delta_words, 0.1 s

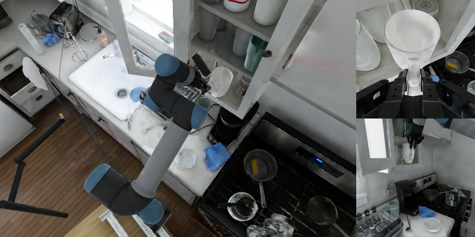R 120 807 574, 56 78 27, 43 0 -90, 18. Camera 1457, 0 89 46, 100 0 0

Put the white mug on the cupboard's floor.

R right 15 away 17 tipaway 0 close 18
